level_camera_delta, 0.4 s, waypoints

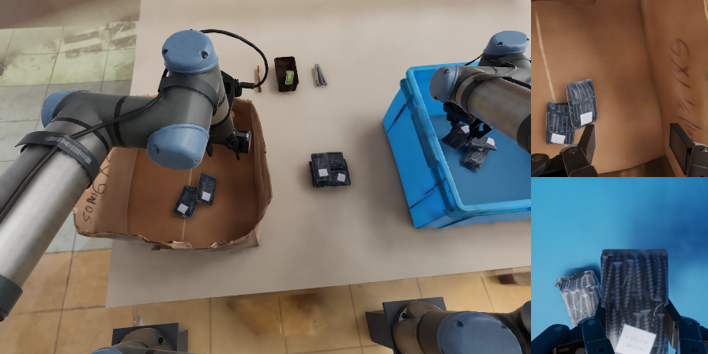R 626 760 471, 22 95 -20, -50 29 82, 47. L -88 616 323, 6 100 -1, 99 -6 -15, 65. Camera 835, 2 92 39, 100 -2 0

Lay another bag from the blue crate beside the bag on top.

R500500500500500500460 L385631445502512506499
